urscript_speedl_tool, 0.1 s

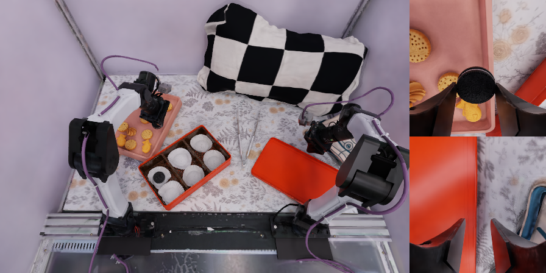R 402 783 411, -41 86 29, 55 -2 84, 34. L -213 762 524, 15 93 34, 92 0 -40, 45. Camera 857, -2 86 51, 100 2 0

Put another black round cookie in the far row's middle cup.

speedl(in_tool([0.000, 0.000, 0.000, 0.00, 0.00, 0.00]), a=5) # right
rq_move(159) # right
speedl(in_tool([-0.059, 0.107, -0.038, -0.05, -0.03, 0.08]), a=5) # left
rq_move(146) # left
